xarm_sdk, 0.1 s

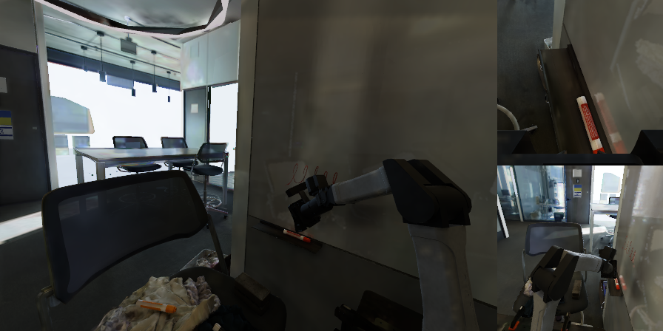R 416 -293 183, 69 -38 -62, -30 -92 24, 36. Camera 119 418 537, 62 -77 -15, -77 -63 5
arm.set_servo_cartesian([415.6, -293.2, 183.4, 158.6, -48.4, -1.4])
arm.set_gripper_position(411)

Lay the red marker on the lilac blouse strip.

arm.set_servo_cartesian([419.3, -304.9, 184.6, 157.1, -49.1, -0.3])
